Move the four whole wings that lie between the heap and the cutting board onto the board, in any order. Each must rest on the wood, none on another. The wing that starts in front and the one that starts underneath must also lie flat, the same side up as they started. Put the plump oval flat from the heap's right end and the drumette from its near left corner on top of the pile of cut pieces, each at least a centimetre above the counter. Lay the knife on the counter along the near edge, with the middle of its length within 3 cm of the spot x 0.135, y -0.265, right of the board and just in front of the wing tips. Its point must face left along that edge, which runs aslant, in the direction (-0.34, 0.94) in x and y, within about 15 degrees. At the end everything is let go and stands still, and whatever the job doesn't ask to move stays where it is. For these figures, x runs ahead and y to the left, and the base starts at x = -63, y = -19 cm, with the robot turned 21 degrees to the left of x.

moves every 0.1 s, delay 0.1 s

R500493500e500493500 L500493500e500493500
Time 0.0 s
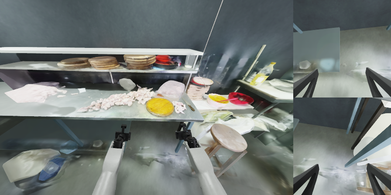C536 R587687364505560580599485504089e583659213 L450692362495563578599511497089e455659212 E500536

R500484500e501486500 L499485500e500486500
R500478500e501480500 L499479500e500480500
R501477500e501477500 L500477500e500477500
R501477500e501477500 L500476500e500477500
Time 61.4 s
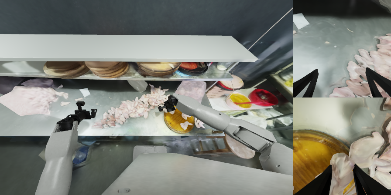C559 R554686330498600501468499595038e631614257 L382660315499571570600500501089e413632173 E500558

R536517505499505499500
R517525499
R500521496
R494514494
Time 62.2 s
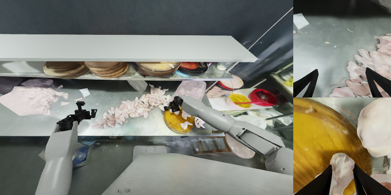C559 R564695331499600500473500596042e634614253 L382660315499571570600500501089e413632173 E500558

R501500499500500500510
hold
hold
hold
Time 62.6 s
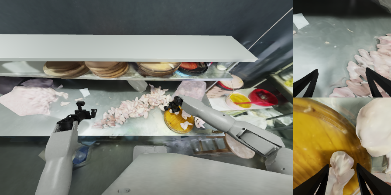C559 R564695331499600500473500596051e634613253 L382660315499571570600500501089e413632173 E500558

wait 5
R500485500
R500471500
R494463499505503502500
R487462501511506504500
R477474495517509506500
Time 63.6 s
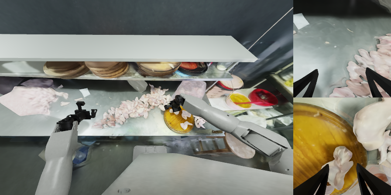C559 R561683333497600508478491597051e637612250 L382660315499571570600500501089e413632173 E500558

R470488485519511507500
R467498476518512506512
R465497476518512506512
R465498485519512505508e475537459
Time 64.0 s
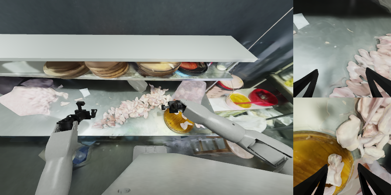C559 R550678329493592538496462592061e636618240 L382660315499571570600500501089e413632173 E500558

R466500491519512505500e462545453
R474513498512509503500e460540461
R480523501507506503500e462534469
R487520498501502502500e475520482
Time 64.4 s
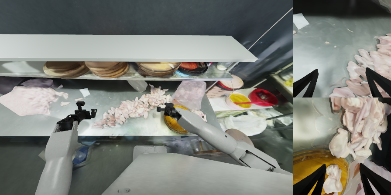C559 R542680330495583555508445583063e628628230 L382660315499571570600500501089e413632173 E500558

R494510496
hold
R501495505
R500496503
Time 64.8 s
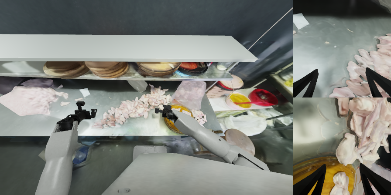C559 R541684328494585553508448585063e623632226 L382660315499571570600500501089e413632173 E500558

R500497503
R500497502
R500498501
hold
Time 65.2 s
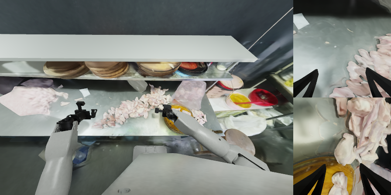C559 R541683329494584553508447584063e623632226 L382660315499571570600500501089e413632173 E500558

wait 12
R499503500
R497508499501501500500
R496515504e479513487
R496522509e472517487
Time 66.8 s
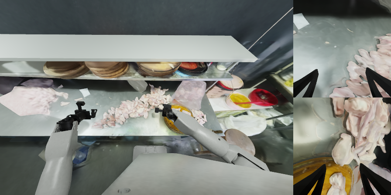C559 R541684332495582557508444582063e621634226 L382660315499571570600500501089e413632173 E500558

R493529506497501501500
R492529505497500501500
R497519508
R498512506e480509492
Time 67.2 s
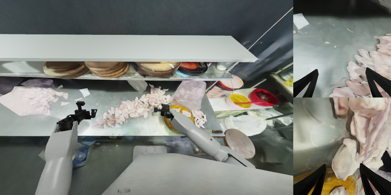C559 R540694335495584555508446584063e613638224 L382660315499571570600500501089e413632173 E500558

R498507504e479510489
R496507501
R491512492497499502500
R497509496
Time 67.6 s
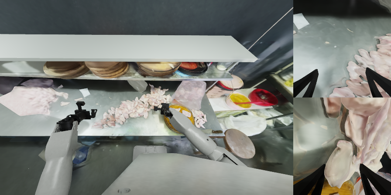C559 R540695339495583556508444583063e608641222 L382660315499571570600500501089e413632173 E500558

R500504498499500500494e490503493
R500501499499501500494e491503494
R496502495498501501488
R495504493498500501488
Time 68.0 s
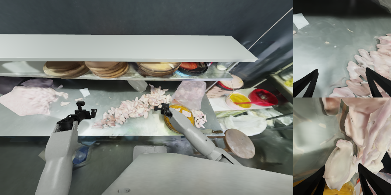C559 R540696340495583556509444583055e606642221 L382660315499571570600500501089e413632173 E500558

R499502495499500500488
R499502495499500500488
R500501497499500500488
R500500499499500500488
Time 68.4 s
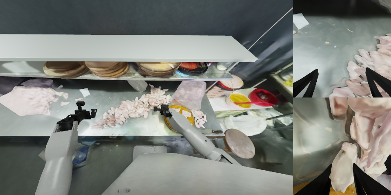C559 R539697338495583555508445583035e605642220 L382660315499571570600500501089e413632173 E500558

R500499500500500500488
R500499500500500500488
R501499500500500500488
R501500499499500500488
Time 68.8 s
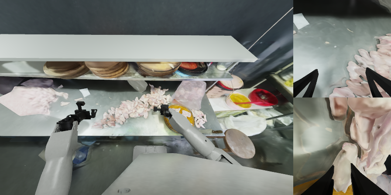C559 R539697338494583555508445583027e605642220 L382660315499571570600500501089e413632173 E500558

R500500499499500500488
R500500499499500500488
R500500500500500500494
R500500500500500500494
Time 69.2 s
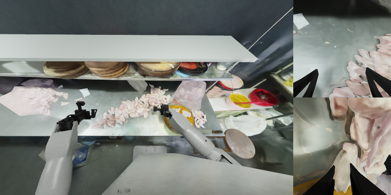C559 R539697338494583555508445583025e605642220 L382660315499571570600500501089e413632173 E500558

R500500500500500500494
R501500500500500500504
R501497500
R500495499
R498492498
R497488497e491503493
R495485494e489504489
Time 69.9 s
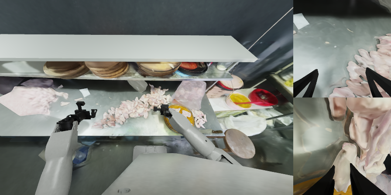C559 R539696338495584555508446584026e605642220 L382660315499571570600500501089e413632173 E500558

R492485490
R489481488
R493477490
R497466493e496501491
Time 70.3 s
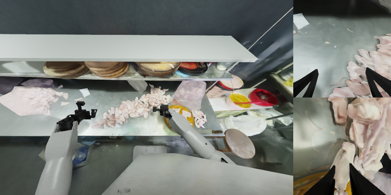C559 R536690333494584553509447585024e603643217 L382660315499571570600500501089e413632173 E500558

R500459495502500500504e494501491
R498472497
R494487498
R498494502
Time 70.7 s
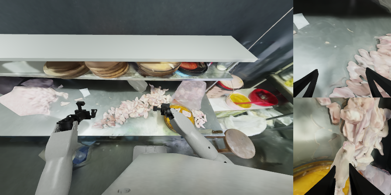C559 R537680332494584554509447584023e603643215 L382660315499571570600500501089e413632173 E500558

R500495502
R499495502
R499494502
R500495502
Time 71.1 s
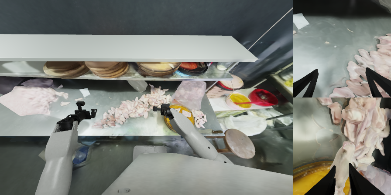C559 R537681331494584553509447585023e602643215 L382660315499571570600500501089e413632173 E500558

R500496502
R500497501
R500498500
R500498500
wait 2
R512498485502498498500
R523498469505497495500
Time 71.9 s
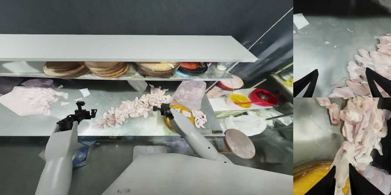C559 R537679331494583556508445583023e605642211 L382660315499571570600500501089e413632173 E500558

R537501450507495493500e532483438
R543504440507494492500e536475425
R545501435509492493504e541465418
R548499426511490492500e550452412
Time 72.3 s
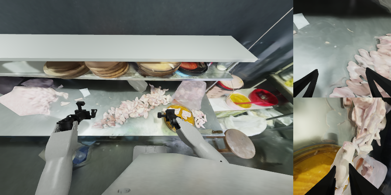C559 R547679319497578562501438578022e613638198 L382660315499571570600500501089e413632173 E500558

R544512435509491493500e540456424
R537524445508493494500e530462436
R525525457505494496500e518472452
R516523469502496497500e509481468
